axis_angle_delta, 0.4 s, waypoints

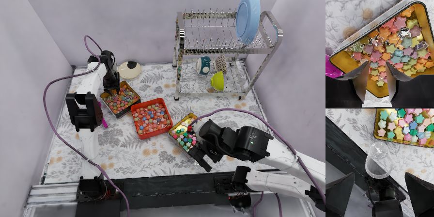R 98 -153 159, 27 29 -92, 74 -68 0, 92. L 491 272 67, 23 2 -97, 8 -100 0, 30. Camera -88 26 831, 52 -2 -86, -5 -100 -1

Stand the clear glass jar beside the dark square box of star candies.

right position: -0.1 0.1 -3.3; rotation: -0.46 0.68 0.57 0.3
left position: -0.7 0.2 -0.6; rotation: 0.03 0.04 -1.00 3.9; gripper: 3.0
